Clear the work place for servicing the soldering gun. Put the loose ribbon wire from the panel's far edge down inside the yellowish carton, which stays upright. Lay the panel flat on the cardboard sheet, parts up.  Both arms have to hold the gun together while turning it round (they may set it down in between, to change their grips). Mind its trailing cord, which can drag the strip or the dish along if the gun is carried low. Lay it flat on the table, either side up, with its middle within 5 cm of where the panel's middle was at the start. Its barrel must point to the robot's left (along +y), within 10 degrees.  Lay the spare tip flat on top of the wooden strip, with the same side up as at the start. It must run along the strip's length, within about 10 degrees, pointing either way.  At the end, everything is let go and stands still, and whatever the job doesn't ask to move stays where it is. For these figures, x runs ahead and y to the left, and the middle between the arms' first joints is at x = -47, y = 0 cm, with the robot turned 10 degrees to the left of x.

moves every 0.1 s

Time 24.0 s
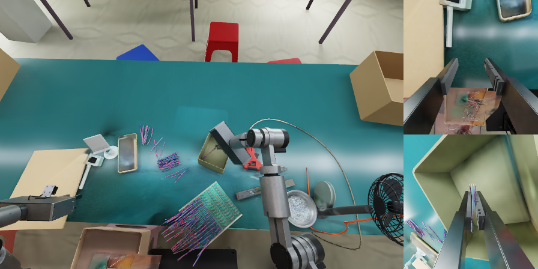C564 R515682321478593529560536429006e547619231 L384663270501595530600500497037e376647213

R502525501e503507497
R501505500
hold
hold
hold
hold
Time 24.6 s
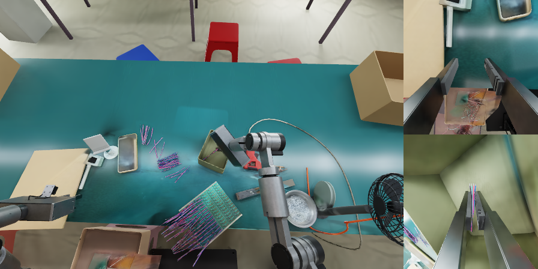C564 R516685321478593529560536429006e548621231 L384663270501595530600500497037e376647213

R499500500500500501517
R500499500501500501517
R500500500500500500511
hold
hold
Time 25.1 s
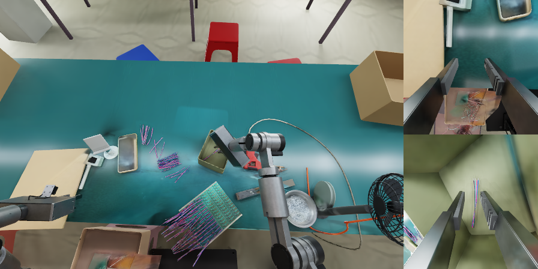C564 R515685321477593529560537429021e548621231 L384663270501595530600500497037e376647213

hold
R501489498500500500508
R501477496500500500508
R502464494501500500518
R502455491500500500515
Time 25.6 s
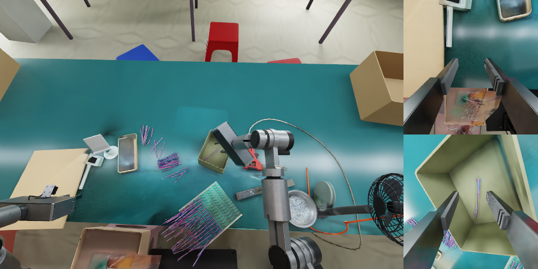C564 R516674319477593529559537429040e546620230 L384663270501595530600500497037e376647213

R502452491500500500520
R502451492500500500514
R501472495500500500506
R500492499
hold
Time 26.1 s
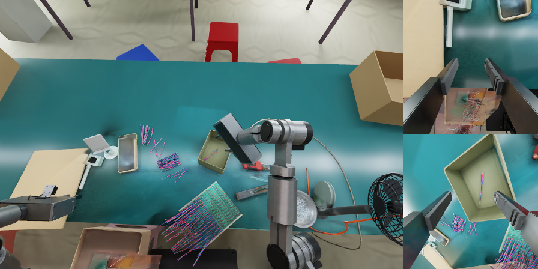C564 R517659317477593530559538429057e544617231 L384663270501595530600500497037e376647213

hold
hold
R508503504502499499500e503505499
R527512515508497494500e512518495
R551521524516493487500e523534489
R566526525521488481500e532546480
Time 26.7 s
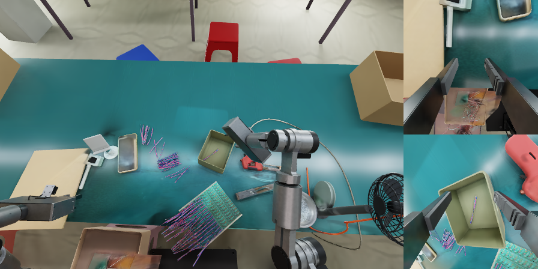C564 R532664324487589544571539441057e551626227 L384663270501595530600500497037e376647213

R568527518522483475500e539552472
R557526507521478471500e543551464
R539523494519474470500e543547458
R520520484515474473500e539538457
R505517481510478479500e531526464
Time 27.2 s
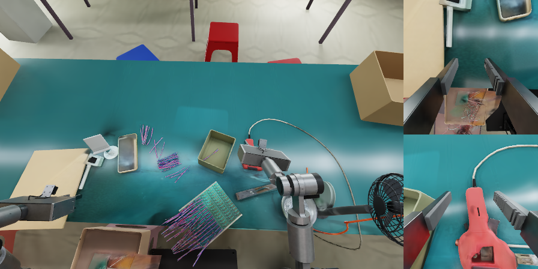C564 R553675323502572570599508488057e570649210 L384663270501595530600500497037e376647213

R499511486505486487500e519514477
R500505494502495495500e507505491
hold
hold
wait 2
L499501500e500501498
